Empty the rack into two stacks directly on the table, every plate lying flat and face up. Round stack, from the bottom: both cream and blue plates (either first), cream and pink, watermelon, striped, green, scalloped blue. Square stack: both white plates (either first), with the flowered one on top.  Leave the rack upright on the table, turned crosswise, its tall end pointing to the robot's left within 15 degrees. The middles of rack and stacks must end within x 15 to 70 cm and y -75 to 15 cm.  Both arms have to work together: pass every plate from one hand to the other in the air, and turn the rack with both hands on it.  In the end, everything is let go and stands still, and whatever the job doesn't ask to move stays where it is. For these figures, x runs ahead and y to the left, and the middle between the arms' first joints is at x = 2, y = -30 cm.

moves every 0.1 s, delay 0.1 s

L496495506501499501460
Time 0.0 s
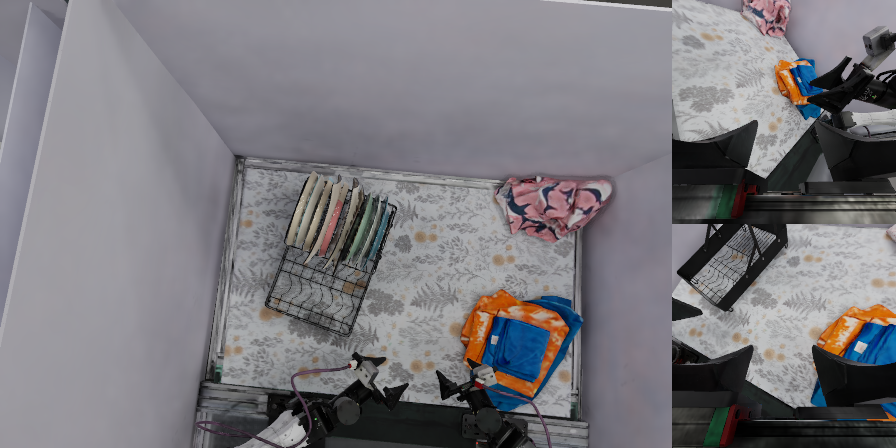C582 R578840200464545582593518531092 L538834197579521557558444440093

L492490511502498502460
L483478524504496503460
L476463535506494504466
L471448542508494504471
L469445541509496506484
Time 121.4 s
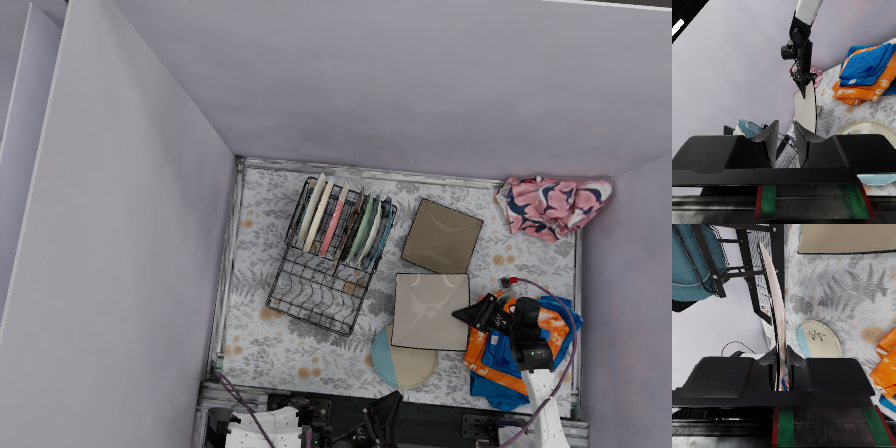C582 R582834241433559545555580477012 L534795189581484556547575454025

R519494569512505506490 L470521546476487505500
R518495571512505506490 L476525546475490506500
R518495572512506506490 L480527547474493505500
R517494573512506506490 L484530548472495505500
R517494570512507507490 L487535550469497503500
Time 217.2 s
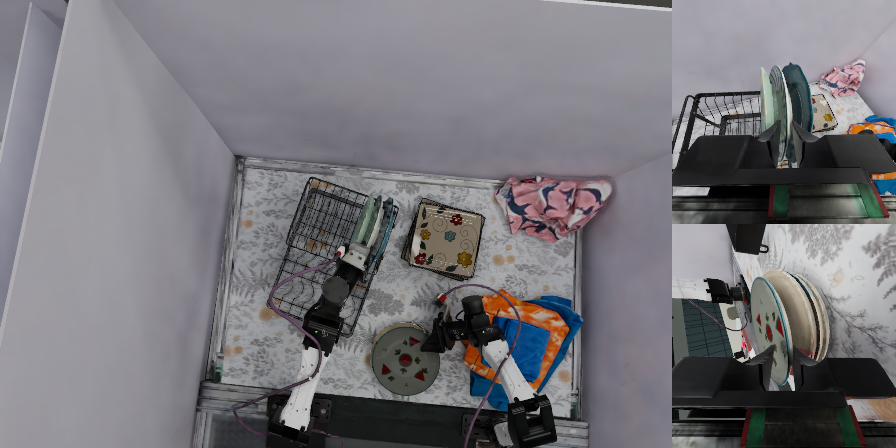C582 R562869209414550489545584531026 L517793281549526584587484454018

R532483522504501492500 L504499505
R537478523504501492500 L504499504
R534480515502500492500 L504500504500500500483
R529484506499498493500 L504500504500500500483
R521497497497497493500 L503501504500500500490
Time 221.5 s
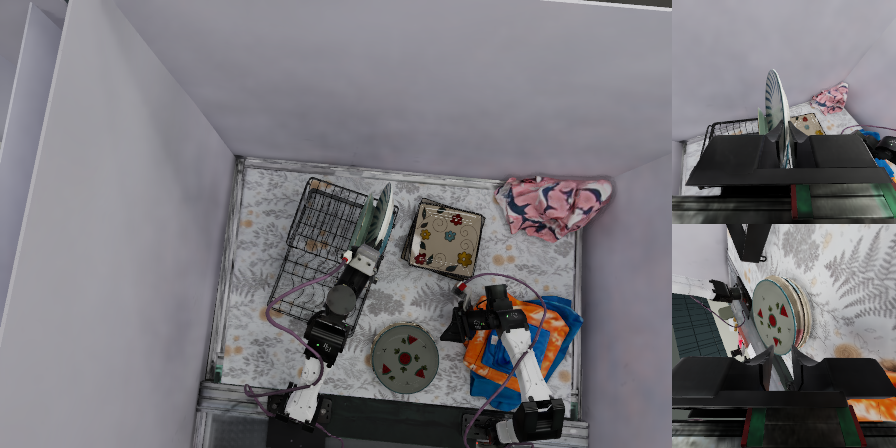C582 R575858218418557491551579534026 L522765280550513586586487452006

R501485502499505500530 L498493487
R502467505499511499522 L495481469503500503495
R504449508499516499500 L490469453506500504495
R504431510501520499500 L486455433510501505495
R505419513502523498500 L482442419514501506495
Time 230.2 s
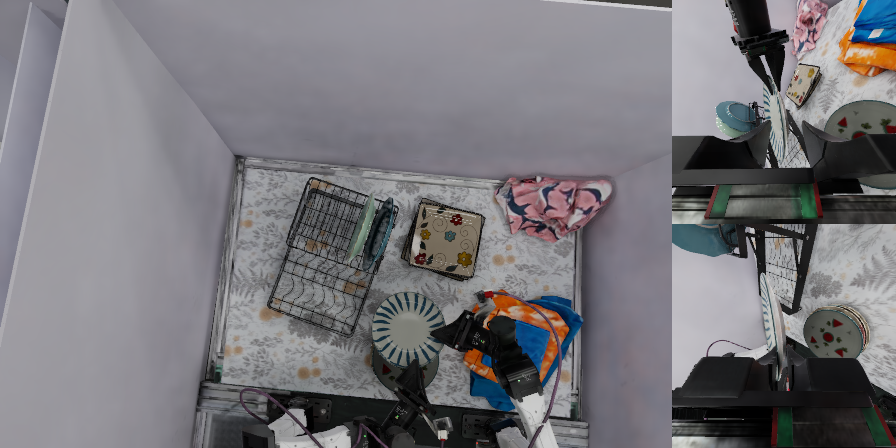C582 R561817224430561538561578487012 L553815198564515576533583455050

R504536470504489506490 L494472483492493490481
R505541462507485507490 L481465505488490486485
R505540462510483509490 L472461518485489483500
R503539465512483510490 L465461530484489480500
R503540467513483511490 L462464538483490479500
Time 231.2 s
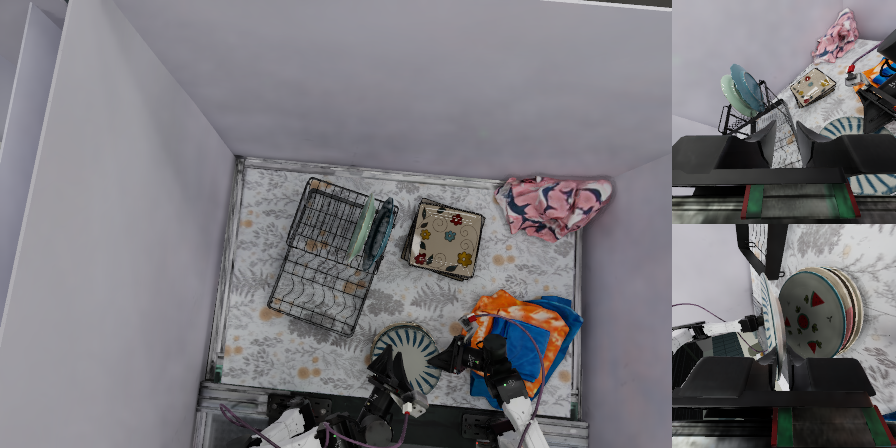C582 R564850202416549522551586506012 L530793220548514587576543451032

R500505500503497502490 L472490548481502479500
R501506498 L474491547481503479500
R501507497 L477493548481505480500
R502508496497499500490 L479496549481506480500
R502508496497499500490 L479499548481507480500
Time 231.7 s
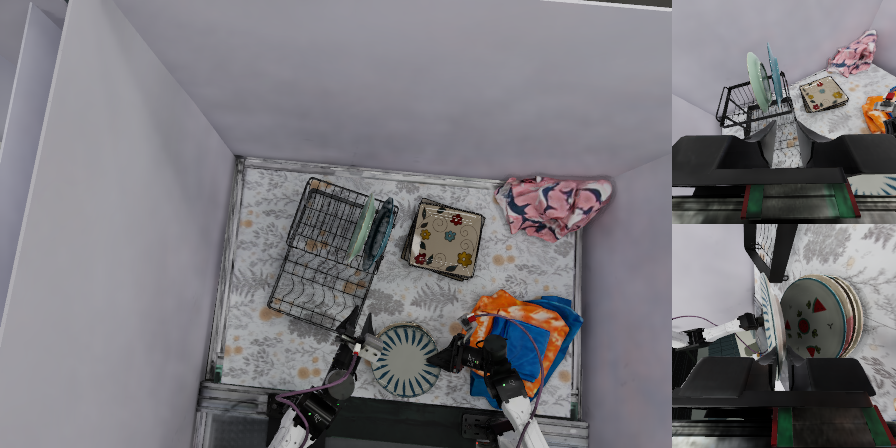C582 R563850203414546523549586512012 L511788244542518589589513456032

R502507496497499500490 L479499547482507480500
R501505497 L480496545483507481500
R501502498 L491497539487507484500
L500500534489507487500
L511503521493507491500
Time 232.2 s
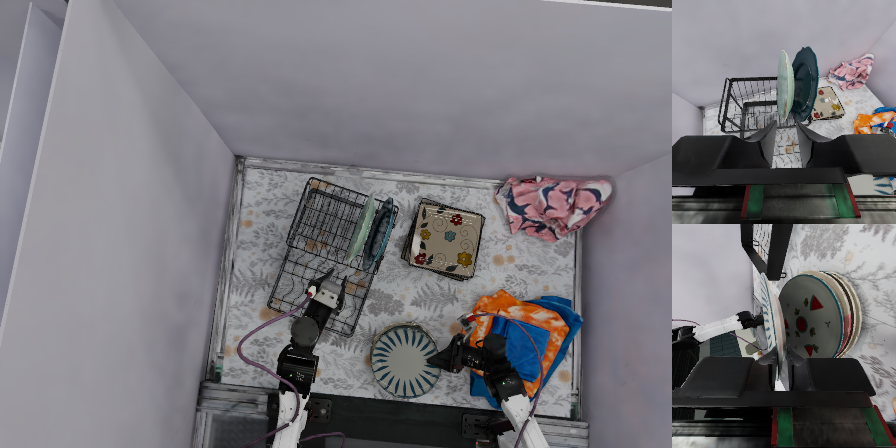C582 R564851202414546522549586510012 L498788265544525587590488458032

L515502514495506494500
L512499506498505496500
L508494503499503497500
L506493502500503498500
L505493502500502498500
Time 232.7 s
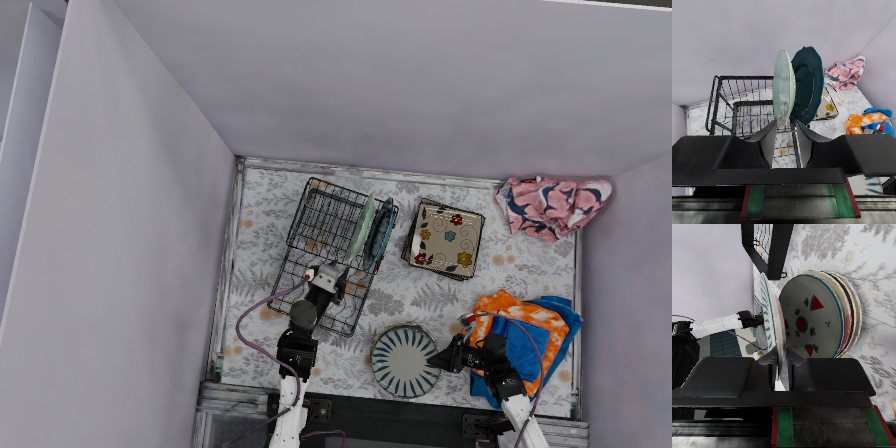C582 R564851202414546522549587511012 L501790267547526584588483456032

L505495502
L505496502
L504497502
L503500501
L502502500
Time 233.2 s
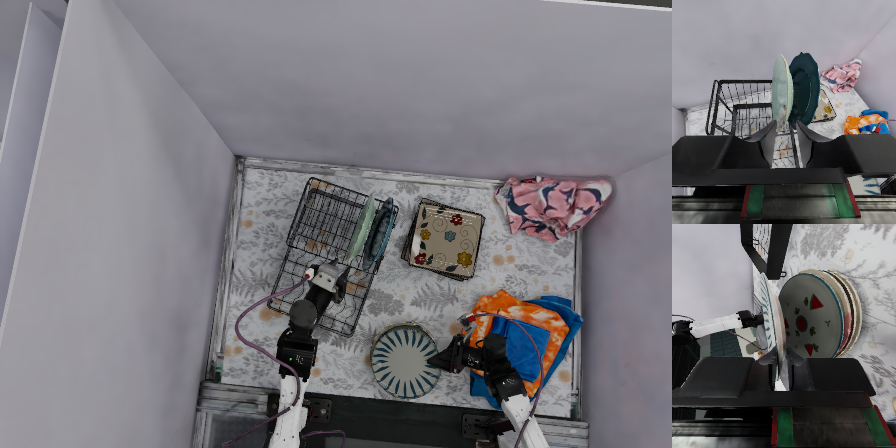C582 R564852202414546521549587510012 L502788268549525584587482454032

L501503499
hold
hold
hold
hold
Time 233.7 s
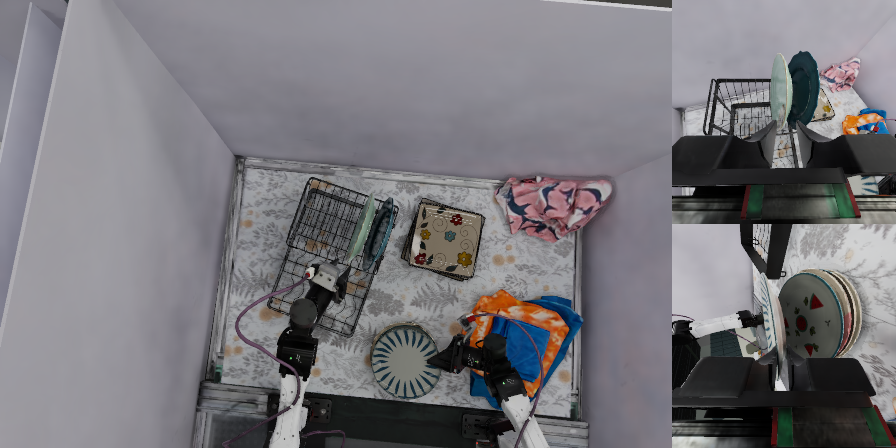C582 R564852202414546521549587510012 L502789268549526583587481454032

R499506500500499499490 L503501504
R497512500 L506503508
R497522500499498499490 L510505515
R496530500 L512507521
R498531502501499499490 L511504522
R498528504503499498490 L508500522504498500500
R499523506505500495490 L507495521505497500500
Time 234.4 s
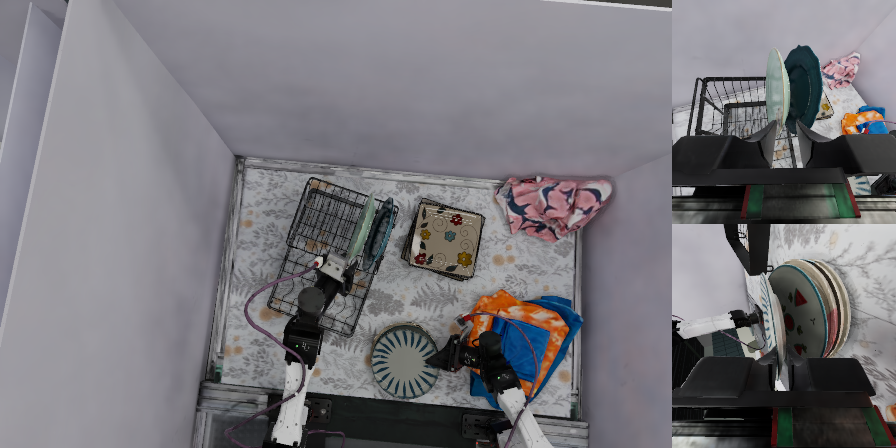C582 R564861201414548518549587506012 L507795273552530580585479452032

R502527506503502490490 L507491522506497499500
R504529505503502486514 L509491525506497499500
R506532505503503483514 L510494527506497499500
R509527505503503483513 L509496526505497500500
R513517505502503486500 L507496522505497500500
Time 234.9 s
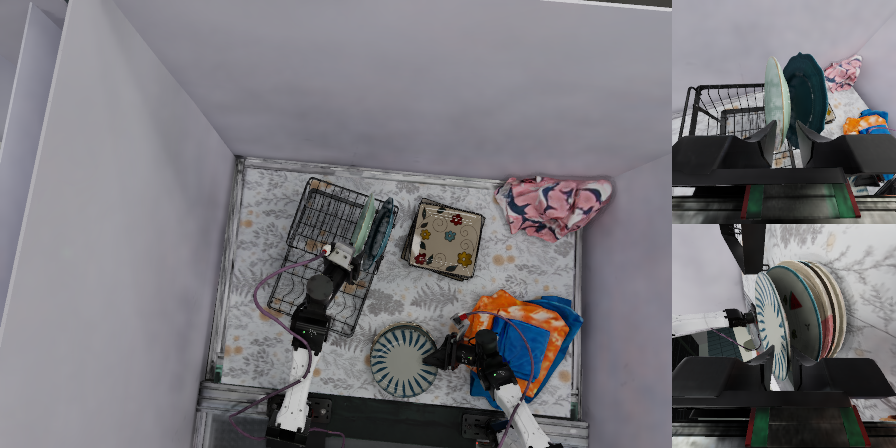C582 R563866201416552517553584508026 L512796280552529580585479452032

R521503507502503489500 L502492515505497500500
R528492510502503491500 L499489510505497500500
R535478514503503492500 L498487507505497499469
R537469512504502493500 L498488506505497499469
R532469505502500494500 L499492505504497500480
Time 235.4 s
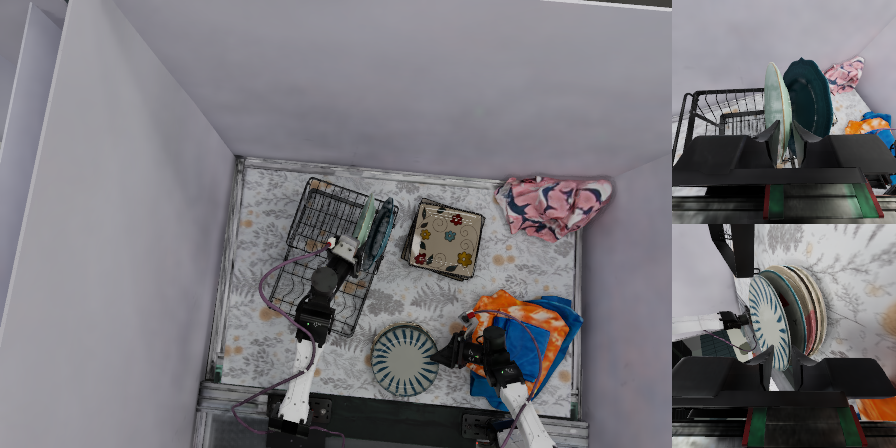C582 R572861205419555521558581508026 L513796283553528580585479452012

R527474497500498495500 L498494505504497500489
R518489491497498494500 L498494505504497500489
R511501489495498494500 L498494505504497500489
R506507489496499494500 L498490505504497500490
R505507493497500494500 L499486505504497500490
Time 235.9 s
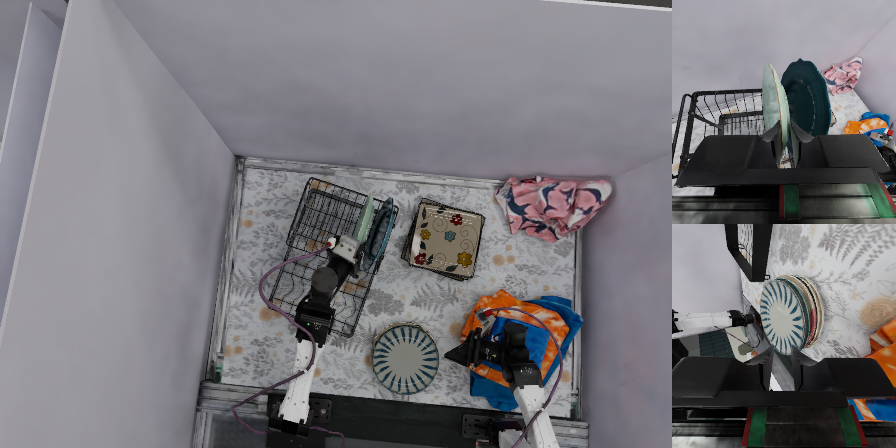C582 R577853206418554521557582510026 L513796283553528580585479452013

R505506496498500494500 L500475504504497500490
R505507497499500494500 L501465503504497500490
R505506498499501494500 L502451500506497500490
R505505501500501494500 L502439496508498499490
R504504503500501495500 L502424493514499497490
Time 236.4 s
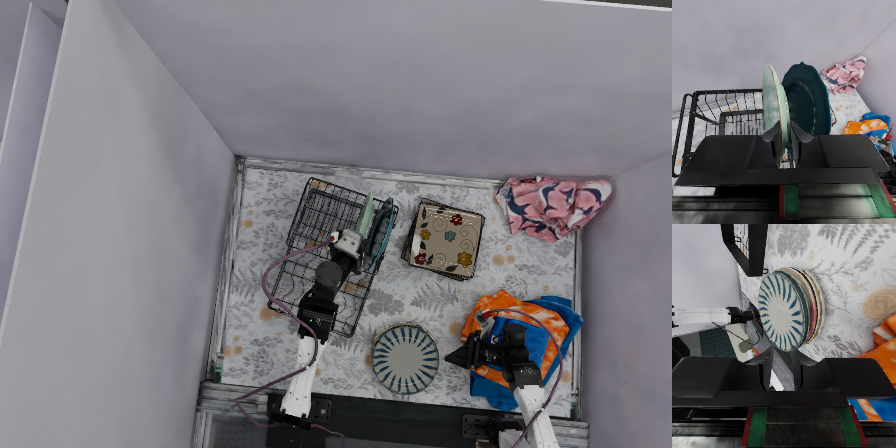C582 R578854204419556519558581508026 L514793284549534580587479455013

R503502503501501496500 L502414492518500495490
R501502502 L502421491519500495490
R500502501 L502431492517501495490
L501451494514501496490
L501465495510501497490
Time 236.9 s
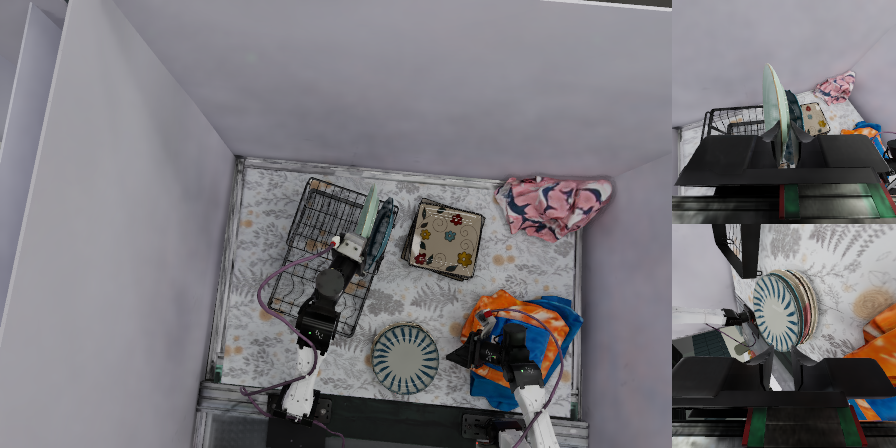C582 R579854205422559520562578509026 L515774283550524583586482453013

L500472496509500498490
L500471497510500497490
L500467497512500497490
L500462496513501496490
L500462496513501496490
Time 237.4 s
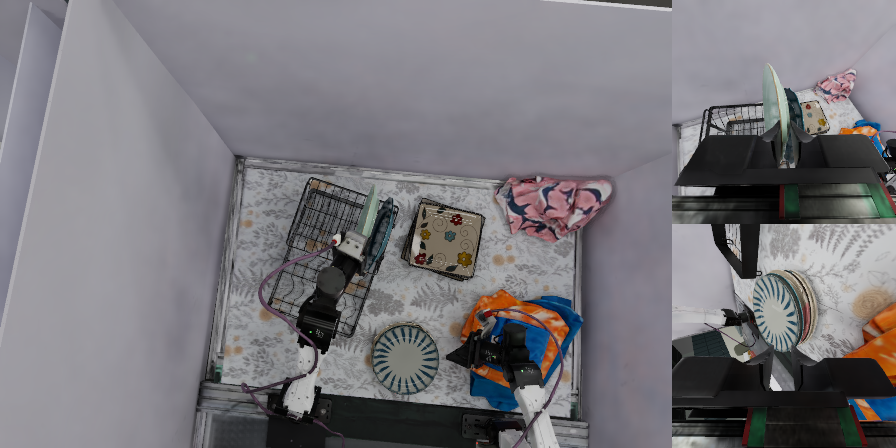C582 R579854205422559520562578509026 L516777283549527583587481454013

L500462496513501496490
L500464496513501497490
L500470496511501497490
L500477495508501498490
L499482494506501499490
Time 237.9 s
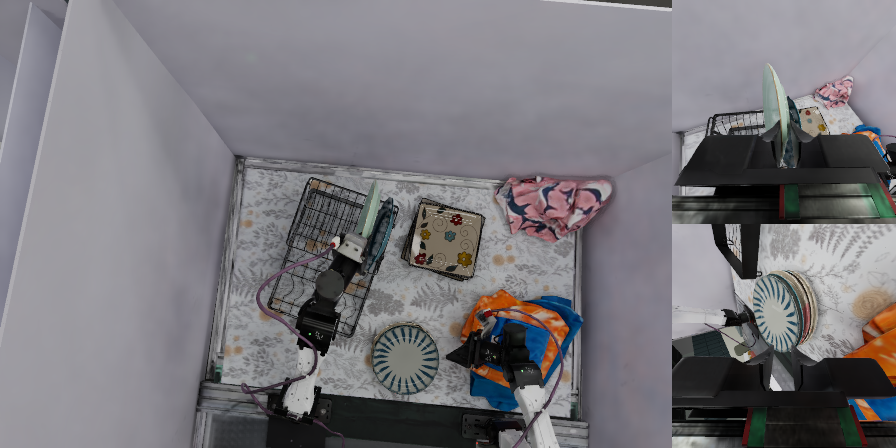C582 R579854205422559521562578509026 L516770284550519585586483453013

L499489495503501499490
L500496497
L500503500
L500506502
L500507502
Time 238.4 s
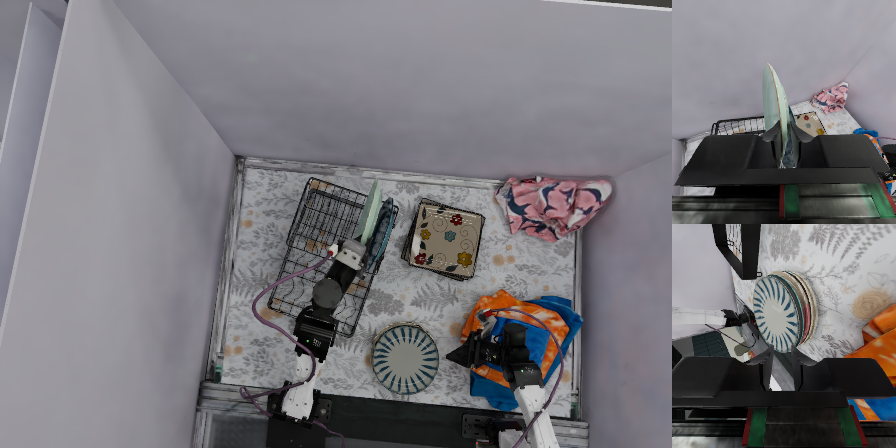C582 R579854205422559521562578509026 L516766282551514585586484451013

L499507502
L499506502
L500507502
L500506502
L499506502
L499506502
R500494501499501501530 L498504495500499503490
R500487504499502501530 L497502487501498506490
R500471511499504501522 L493498468504496512490
R499455518499506500500 L489488449509495517490
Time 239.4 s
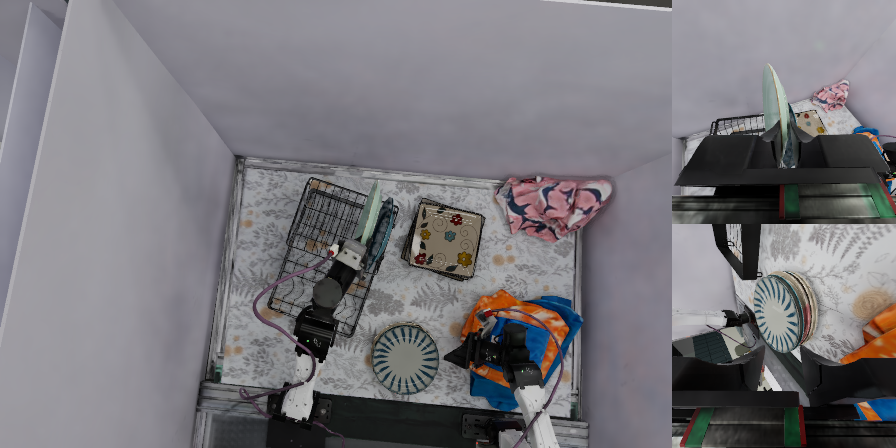C582 R579853206422559521561579507056 L516768281551517584586486451013

R499441524499509500500 L488482430513494521490
R500437523497510499500 L486478422516494523490
R501441520494511499500 L488484422517494524490
R502444518492512498500 L490496429515493525490
R502448519491513498500 L495514439512493526490
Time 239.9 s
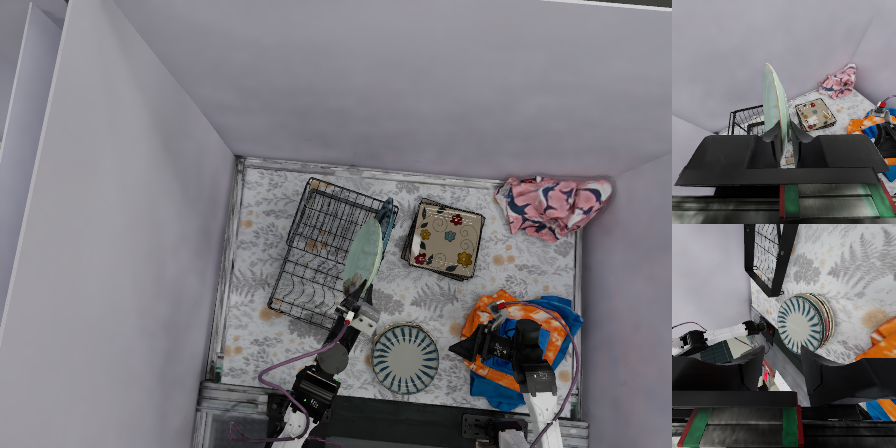C582 R578826216422555531559580507056 L515759247548512587586514450013

R503452520489514497500 L500526447511492527490
R503455519489514497500 L506536453510493528490
R503456519490514497500 L509538456511493528490
R503468515490512497500 L513539461512494526490
R504479511491510497500 L515541465513494525490
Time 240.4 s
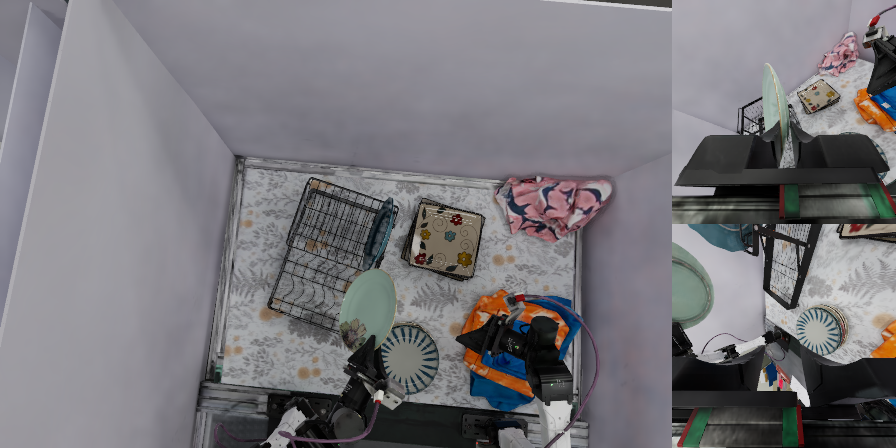C582 R577804224426555540559581498056 L522769219552514584574543447013

R504496507491508497500 L519547474513494524490
R504505504492506497500 L523552479512494524490
R504508504494505497500 L528558489511494524490
R504507505496504497500 L531563493511496524490
R504507506497503497500 L534566501510497523490
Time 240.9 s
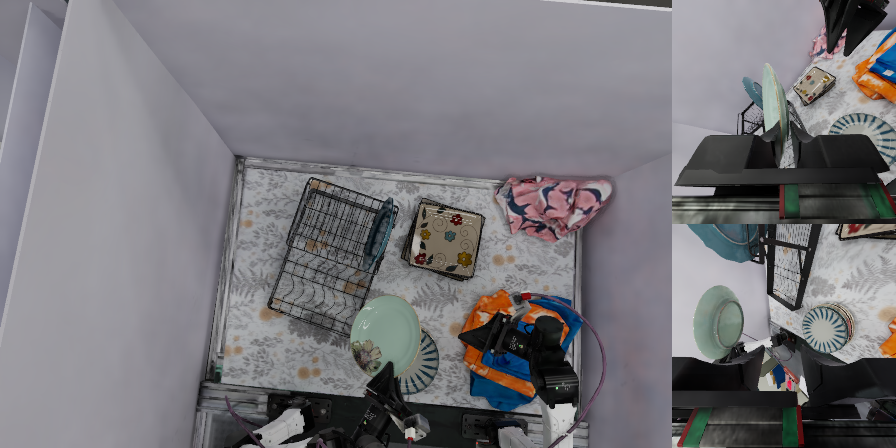C582 R577801224428557540558581491056 L534787206555515582559563449013

R504507506497503497500 L537571504510498524490
R503505505498502497500 L539571508509500523490
R502503504499501498500 L538571509508501523490
R501500502 L529558508507501519490
L522546507506501516490
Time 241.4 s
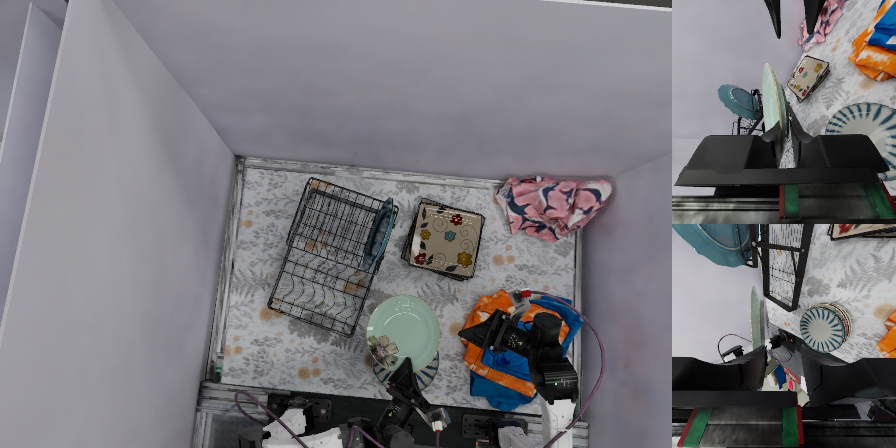C582 R578803225430560540560579487056 L548810207555520581543576452013

L511530506505500512490
L504520505504499510490
L500517504504498510490
L498519504503498511490
L497522504503497512490
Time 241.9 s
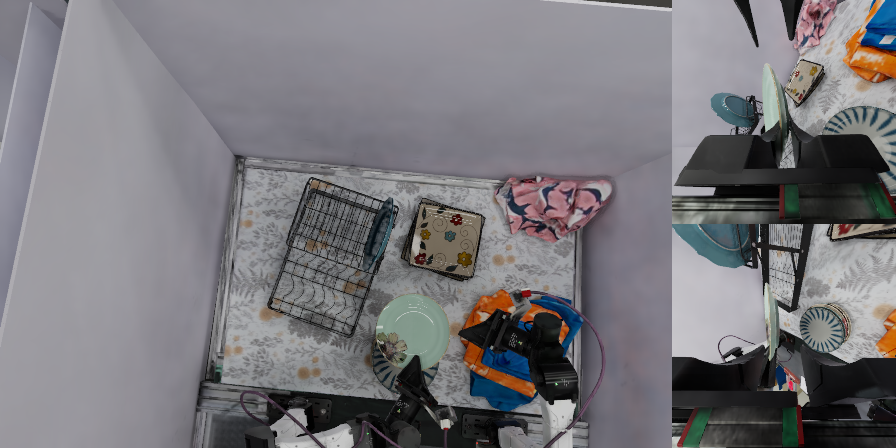C582 R578803225431560540560579487056 L552812207557518580542577453013

L497523504502497513490
L497522503502497512490
L496517503501497510490
L494509503501497506490
L493503503501497503490
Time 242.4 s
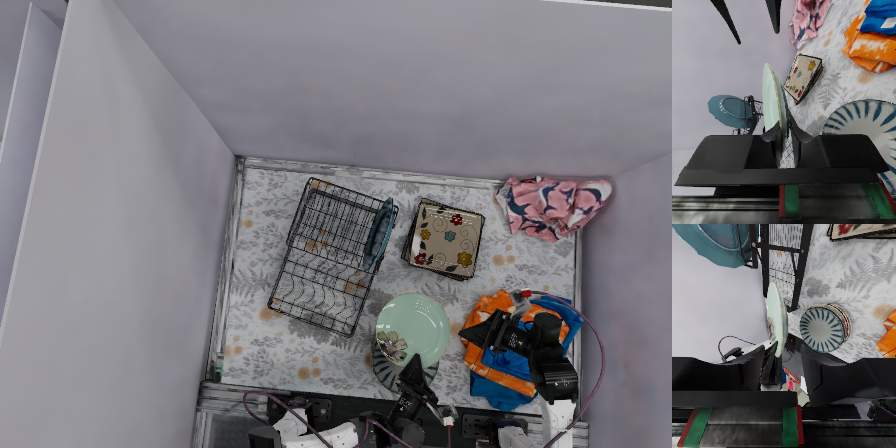C582 R578803225431560540560579487056 L552818207555522580534582454013

L495500502501498502490
L496500501
L498500500
hold
hold
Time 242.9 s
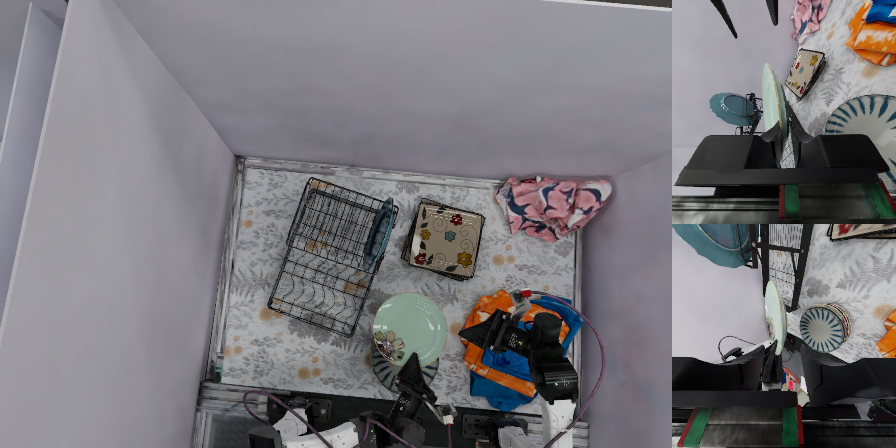C582 R578803225431560540560579487056 L551818208553522582533583456013

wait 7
R498504499
R496509498
R494518497
R492526495
R493520496
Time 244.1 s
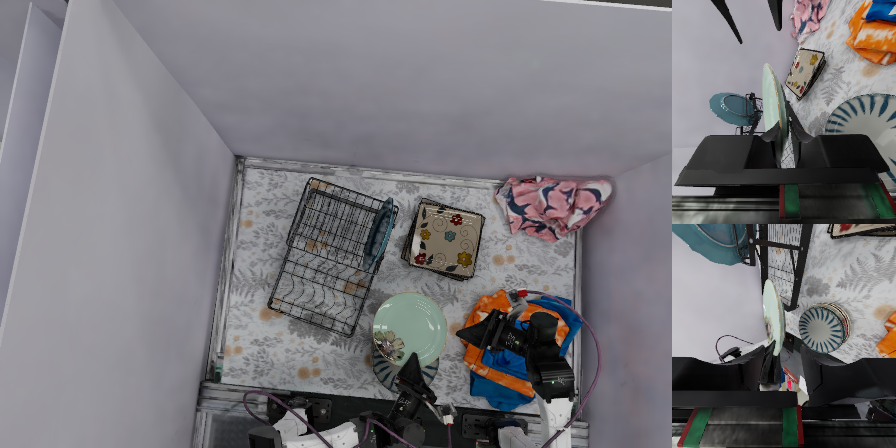C582 R576808224430561537561578487056 L551818208553522582533583456013

R494511500
R495503504502504500500
R496503504501504500500
R490509503500504499500
R484513503499504499500
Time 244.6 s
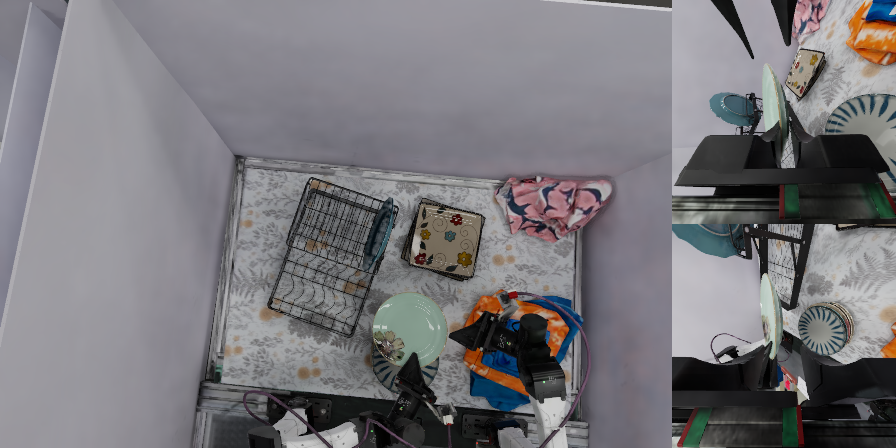C582 R573810223428559537560579490056 L551818208553522582533583456013

R477516504499505499500
R474516506500506499500
R478514508501507499500
R484510509501507499500
R493506510501507499500
